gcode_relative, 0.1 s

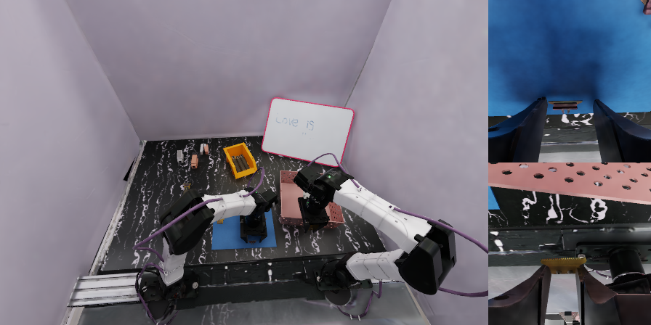R 144 -190 133, 1 -1 -100, 1 -100 1, 25. L 155 8 16, -1 -2 -100, 0 -100 2, 45. Camera -124 68 826, 64 -4 -76, -5 -100 1

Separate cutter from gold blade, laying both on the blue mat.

T1 G91 G1 X0.0 Y0.0 Z0.0 A0.0 B0.0 C0.0 S0.0
T2 G91 G1 X1.3 Y3.7 Z9.5 A-0.7 B-1.0 C-0.1 S45.6
